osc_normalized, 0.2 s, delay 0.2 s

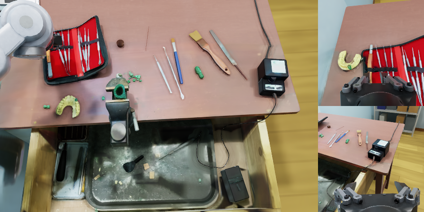R 295 -450 106, 74 31 -60, 39 -92 0, 90. L 653 274 54, 47 21 -86, 12 -98 -18, 24. Camera 169 -25 719, 38 -2 -93, -6 -100 0

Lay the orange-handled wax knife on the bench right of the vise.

[0.000, 0.000, 0.000, 0.000, 0.000, 0.000, -1.00, -0.018, 0.028, -0.014, -0.116, 0.061, -0.012, 0.46]
